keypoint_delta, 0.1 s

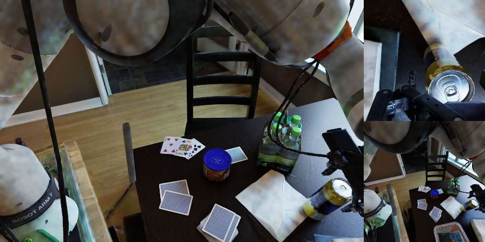R 355 503 310, -13 98 15, -8 -16 98, 87. Camera 623, -2 65 76, 100 3 0

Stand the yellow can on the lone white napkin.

R502506500506499505506501496
